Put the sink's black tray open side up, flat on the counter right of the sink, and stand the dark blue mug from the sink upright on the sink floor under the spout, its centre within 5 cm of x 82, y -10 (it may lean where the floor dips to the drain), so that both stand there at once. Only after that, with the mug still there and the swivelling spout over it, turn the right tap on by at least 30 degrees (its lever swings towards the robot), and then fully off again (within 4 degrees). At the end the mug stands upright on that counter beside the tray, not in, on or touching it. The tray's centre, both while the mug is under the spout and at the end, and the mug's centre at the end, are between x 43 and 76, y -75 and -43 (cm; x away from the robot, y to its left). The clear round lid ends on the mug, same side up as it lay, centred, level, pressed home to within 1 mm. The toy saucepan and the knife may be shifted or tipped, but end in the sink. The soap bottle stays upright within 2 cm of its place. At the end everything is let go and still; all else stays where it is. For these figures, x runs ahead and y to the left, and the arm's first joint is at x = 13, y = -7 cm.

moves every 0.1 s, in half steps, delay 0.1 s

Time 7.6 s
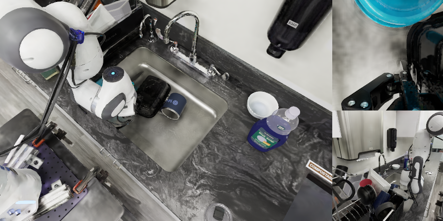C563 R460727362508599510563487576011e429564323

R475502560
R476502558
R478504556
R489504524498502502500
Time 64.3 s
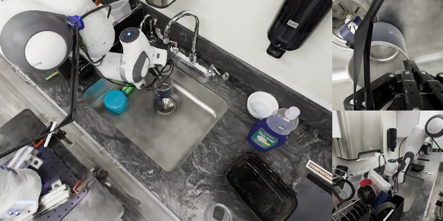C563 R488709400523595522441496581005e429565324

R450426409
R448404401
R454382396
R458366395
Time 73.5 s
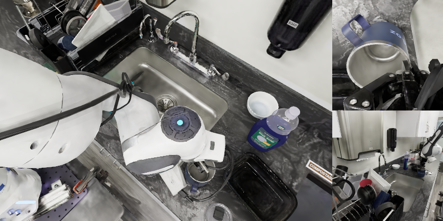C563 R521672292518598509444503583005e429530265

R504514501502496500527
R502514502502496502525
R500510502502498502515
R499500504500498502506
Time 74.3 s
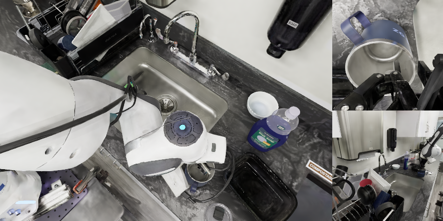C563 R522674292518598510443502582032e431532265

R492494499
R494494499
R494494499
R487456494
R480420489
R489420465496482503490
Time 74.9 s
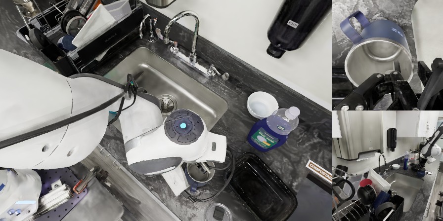C563 R522674293518598510443502582032e431531265

R493436438492466503490
R500466417490456503493
R507488412491452505500
R516502417491450505500
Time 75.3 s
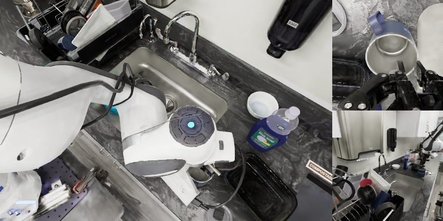C563 R522662286514599509430504571021e423526262

R524504421493448505500
R531510424493446505500
R535518424491446505500
R539528421491446505500
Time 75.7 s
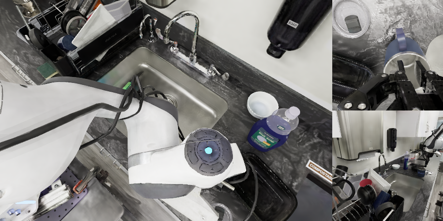C563 R523661274509599507414504550021e423526258

R540534419491446505500
R540538417493446505500
R542542415493446505500
R541544413493446505500
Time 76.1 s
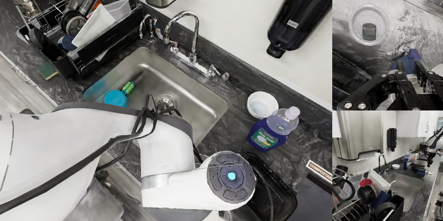C563 R525663264504600505404503528021e426529254

R540544417493450505500
R535538438494462503500
R528546457496474503500
R524550470496482501500
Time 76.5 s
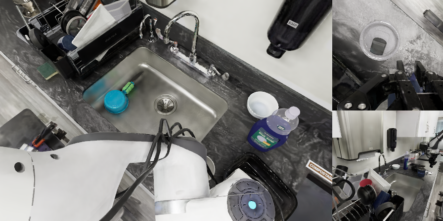C563 R529667252500600502400500502021e431534248

R519554477498486500500
R517552477498490500500
R519548477498492498500
R519544477498494498500
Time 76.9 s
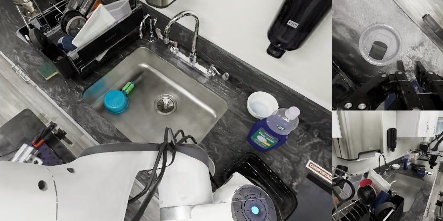C563 R529671250498600501400498495021e434537246

R519540479497494496500
R519540479497494496500
R519540479497496496500
R521536481497496496500
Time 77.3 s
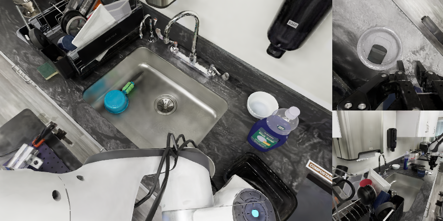C563 R529674249497600501400497493021e435539245

R522532483497496494500
R520526485497498494500
R518524487497498494500
R518522487497498494500
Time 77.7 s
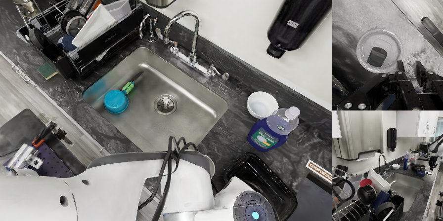C563 R530676249497600501400497492021e436540244

R518522487497498494500
R517520489
R511516494
R508508499
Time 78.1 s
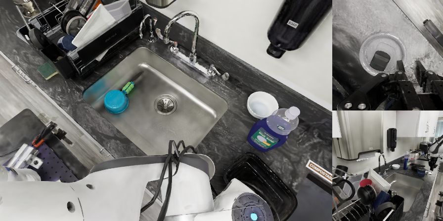C563 R531678247498600500400498491021e437541244

hold
R500496502
R498494502
R496496503
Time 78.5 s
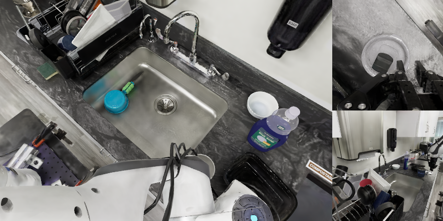C563 R532679247499600500400499491021e438542243

R496496503
R496496503
R496496501
R496496499
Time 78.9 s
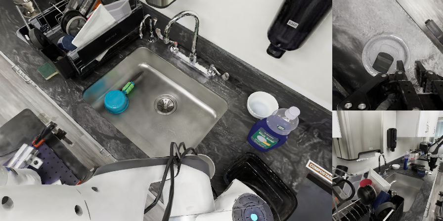C563 R533679247499600499400499491021e438543243

R496496499
R496496499
R494516501
R492532501
R490546503
R493554505
R495546505
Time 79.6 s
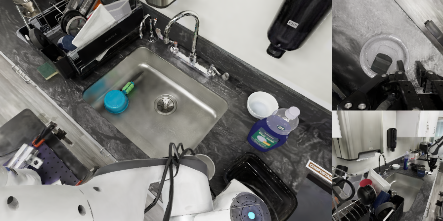C563 R532681247499600499400499491021e439543243

R499542504
R500534502
R502532502
R504532501
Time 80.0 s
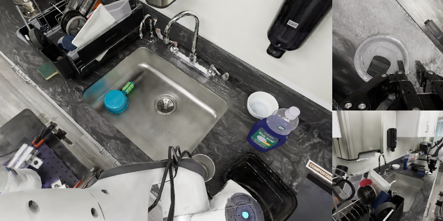C563 R531686248499600499400499491021e441545243

R504534501
R504534501
R506530501
R506524499
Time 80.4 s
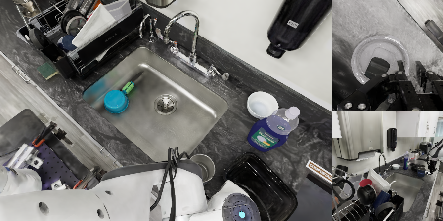C563 R530688248499600499400499491021e441547243

R508520499
R510516498
R510514498
R510514500
R508514501
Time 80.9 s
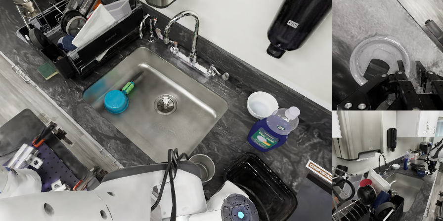C563 R530690248499600499400499491021e442547243

R506512501
R504508499
R504508499
R504508499
R504508499
R504508499
R504508499
R504508499
R504508499
R504508499
R504508499
R504508499502500500478
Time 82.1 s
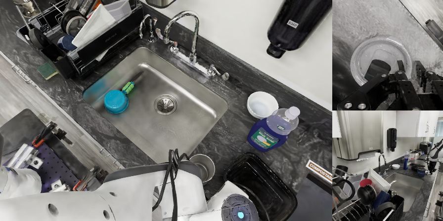C563 R531690248499600499400499491021e442548243

R504508499502500500478
R502508500502500500481
R496508501500500502490
R496508503500500502490
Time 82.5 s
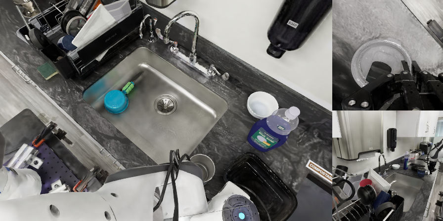C563 R532690247500600499400500491009e443548243

R496508503500500502490
R496508503
R496508503
R496508503
R496508503
R493474507
R492438511
R484394529502500500490
R474352542502500498490
R467368535
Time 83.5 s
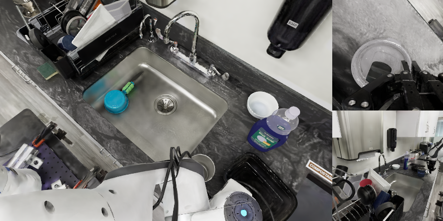C563 R534686250501600500400501491009e441546244

R447358540
R435356548500502502490
R427378564
R420398573
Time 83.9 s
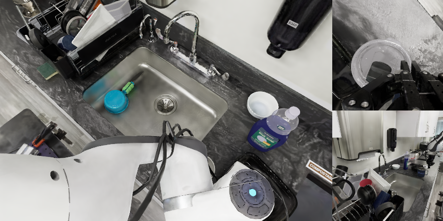C563 R534668257504600500400504491009e434537248

R417422577
R426446556
R428460558
R430466559
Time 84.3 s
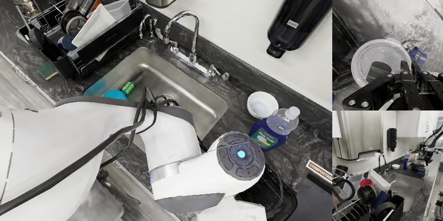C563 R529660268504600501401504491009e427530252

R432470561
R436468558
R446470543
R453482525
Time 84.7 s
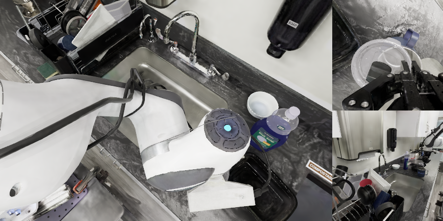C563 R523658278503600501400503491009e425528256

R459492512
R463500508
R468500505
R473502506
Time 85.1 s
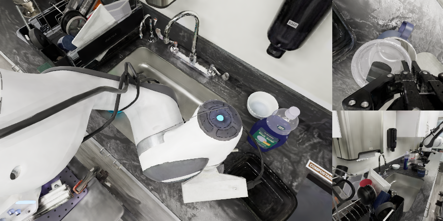C563 R520659281502600501400502491009e424527257

R477502506
R481504505
R482506503
R484504500
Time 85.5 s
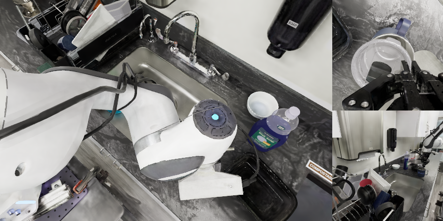C563 R519661283502600501400502492009e424527258

R486500498
R485494496
R487492496
R487490494
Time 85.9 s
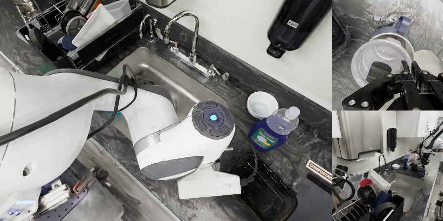C563 R519662283501600501400502492009e425527258

R487490494
R489488494
R491488493
R493488495
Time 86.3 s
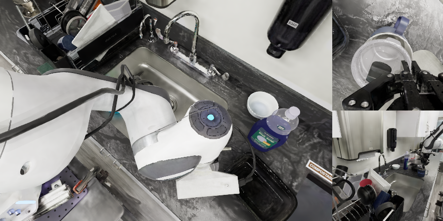C563 R518662283502600501400502492009e424527258

R495492497
hold
hold
hold
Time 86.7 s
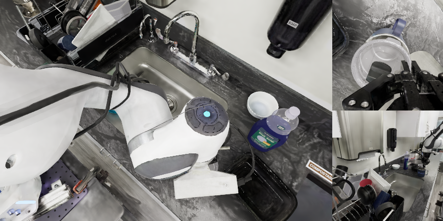C563 R517661282503600500400503492009e422526259

R502504502
R502504502
R502504502
R502504502
R502504502
R503504504
R503504504
R502510502
R500516502
R500518502
R500520500500498502490
R500522500
